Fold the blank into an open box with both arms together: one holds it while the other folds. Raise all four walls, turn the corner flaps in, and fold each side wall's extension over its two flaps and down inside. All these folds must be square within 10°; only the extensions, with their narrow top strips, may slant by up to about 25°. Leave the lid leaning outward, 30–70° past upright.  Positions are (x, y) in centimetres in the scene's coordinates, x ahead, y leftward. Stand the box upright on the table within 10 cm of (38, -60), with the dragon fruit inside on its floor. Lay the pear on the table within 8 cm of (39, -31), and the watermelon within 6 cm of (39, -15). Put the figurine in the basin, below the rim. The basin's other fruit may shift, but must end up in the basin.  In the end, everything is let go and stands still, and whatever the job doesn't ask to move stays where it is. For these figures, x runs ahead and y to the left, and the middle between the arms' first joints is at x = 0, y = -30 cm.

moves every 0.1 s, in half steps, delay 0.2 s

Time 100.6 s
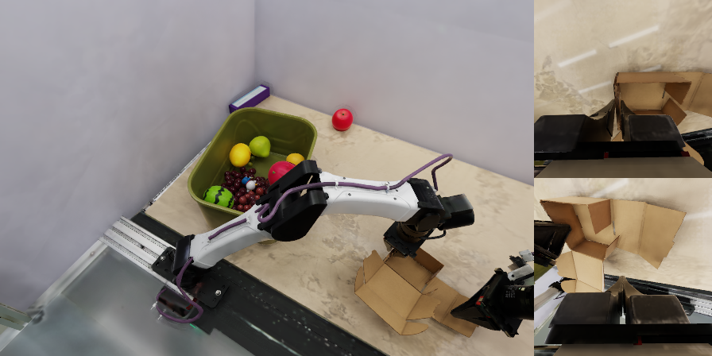C551 R600663291473591531561541433000 L582674330526594523568500426007

R490544547
R469514566506500499500
R461504564
R467504556
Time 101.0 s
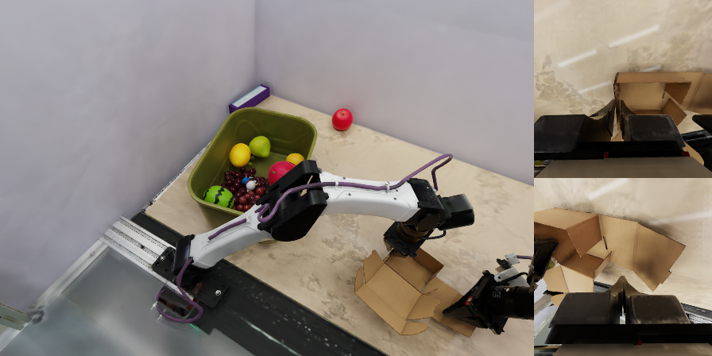C551 R601673294472591531562541434000 L582674330526594523568500426007

R487502549500510500500
R500500539502510499500 L500500500500500500514
R503496533503506498500 L500500500500500500512
R505496525502506499500 L500500500500500500510
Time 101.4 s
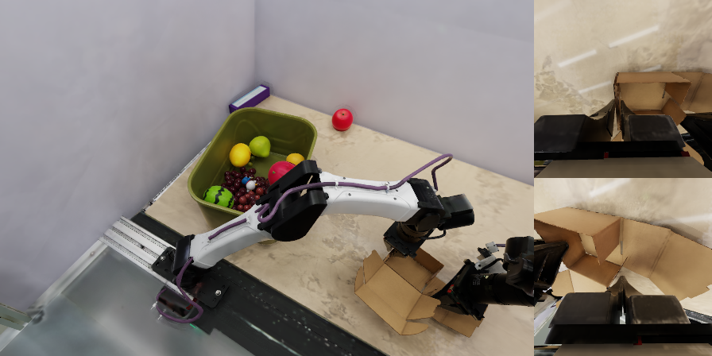C551 R595674300471591530563542435000 L582674330526594523568500426007

R505496520
R505496520
R504498516
R525486495 L500472500
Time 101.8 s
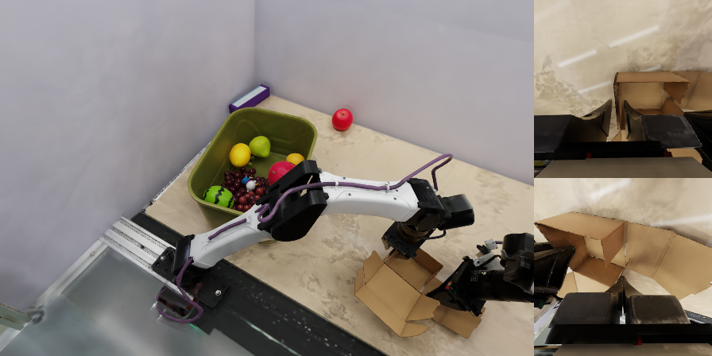C551 R595674302472591531563542434000 L582674330526594523568500426019

R545476474502502496500 L498442501
R559466455 L498418501
R566454446513506490514 L485412497493496495505
R562442448525508483508 L467422494484492493505
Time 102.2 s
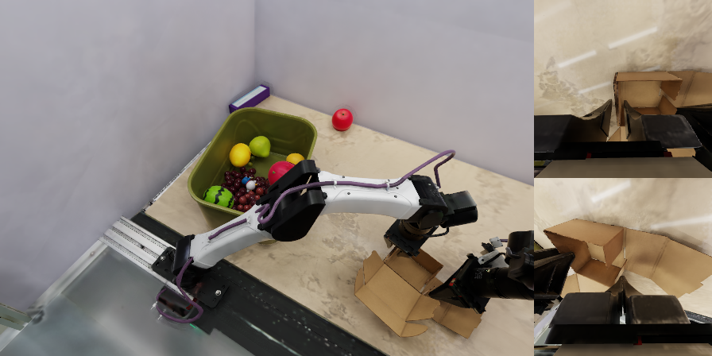C551 R601673302474591533561542432000 L584667330529593524568498426019

R559438450534510476511 L449438488475488489510
R555446448537512476500 L450414485468486477507
R546490439523504487540 L461400483467482463510
R543524438513498495540 L471400477468482456506
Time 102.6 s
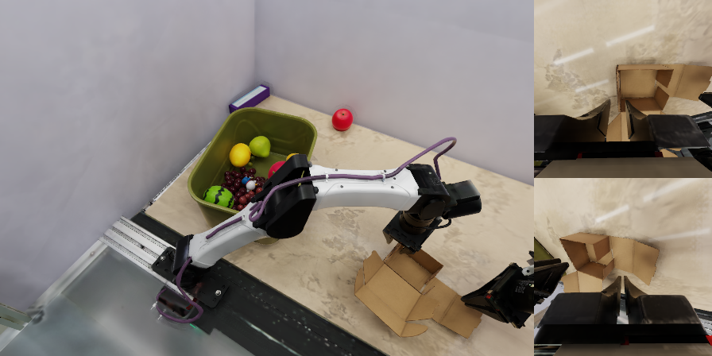C551 R612664296487588545559543432009 L579663328527594519569495428027

R531540450505490501534 L482424473474486462500
R506564471504488502513 L474452459477490467500
R490576494505486501508 L469472453477490472500
R480584505507488500500 L455484450479490475500
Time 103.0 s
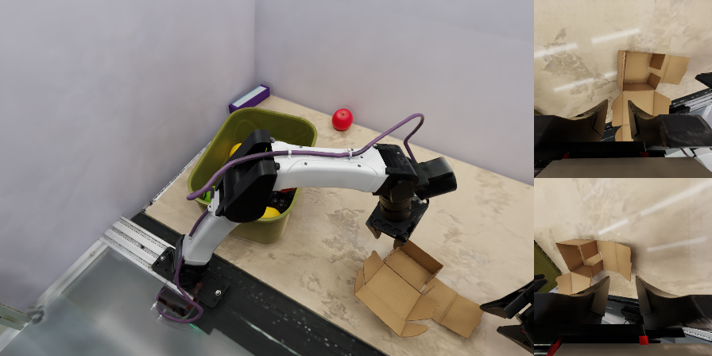C551 R621665288494586551557544431054 L571653326538592511573477436035

R484564512507490500500 L472470459483492475500
R492536514510492497500 L485462462484494472508
R498512513510494497500 L492464461487496473508
R495506507509496499500 L484476461485498478505
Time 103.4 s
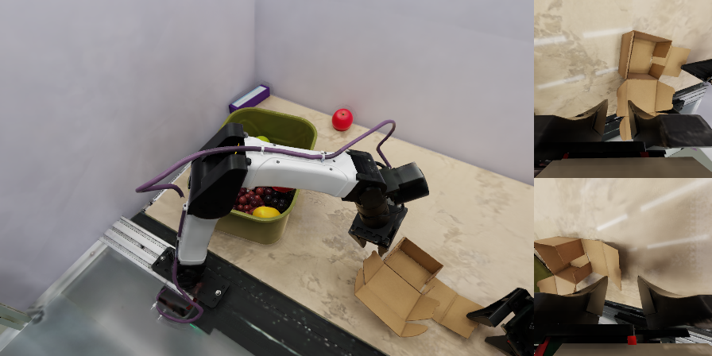C551 R619676287491587549558545432059 L562654322543590507575469442036

R488506502506496503500 L484478463487498482500
R485506502505496504500 L491474468490498483500
R484506500505496504500 L493474472491500484500
R485506497503496505500 L494476473491500484500
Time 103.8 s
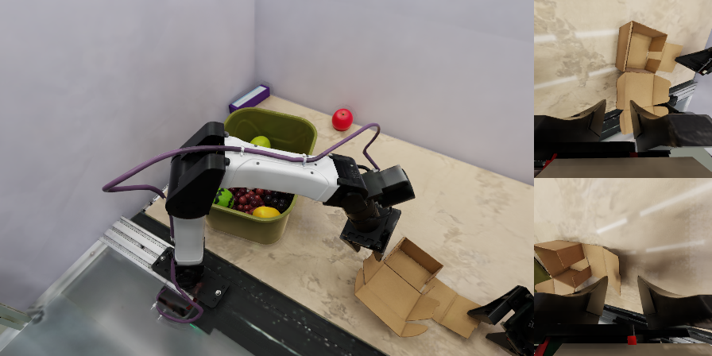C551 R620676288493586551560545433059 L558653319548587505575461446042

R487504498 L491478475492500486500
R496500500 L488480475490500487500
L491480475491500489500
L497478479493502488500
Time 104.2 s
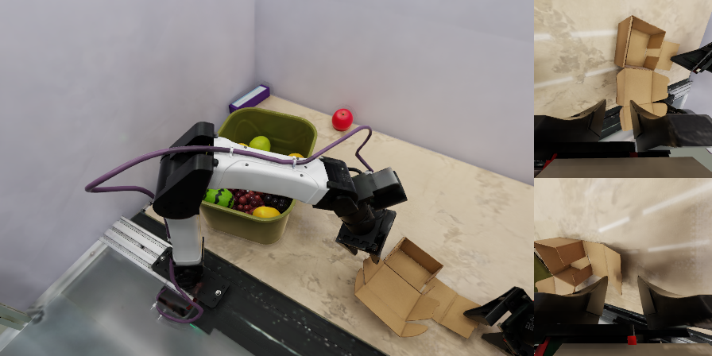C551 R618677288491585552559547435059 L556653317551586504574459448042

L501480481494502490500
L503482482495504491500
L503482485495504491500
L502482483495504491500
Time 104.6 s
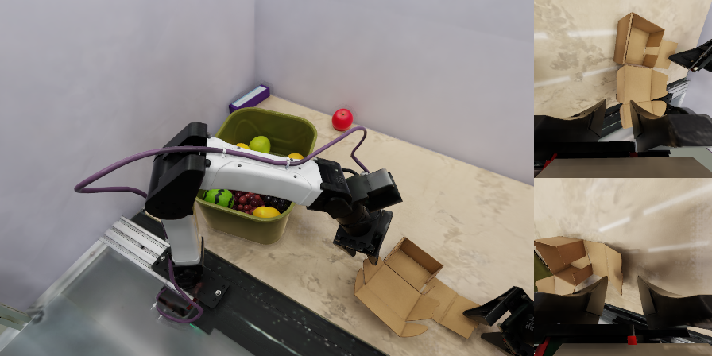C551 R618677288491584553560547435059 L555652316552585503574457449042

L503482485495504491500
L501484486496502493500
L501488490
L500496496
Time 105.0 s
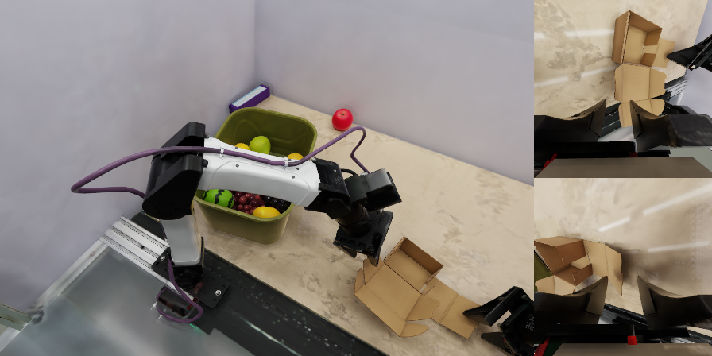C551 R618677288490584553560547435059 L555651315554584501572454449042

hold
L498504501
hold
hold
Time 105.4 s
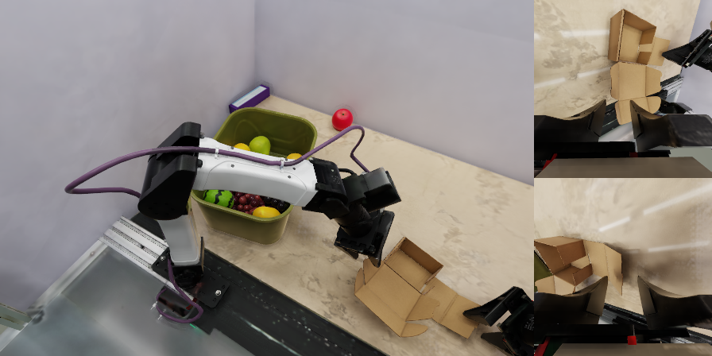C551 R618677288490584553560547435059 L555650314556583501572452449042

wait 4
R488500511 L508516502
R476502523 L516528504
R471502530 L524540505502500499495
R474504531 L528554505503500501495
R486498524502506496495 L528562505501500502492
R493492520501506495495 L531558505503500501492
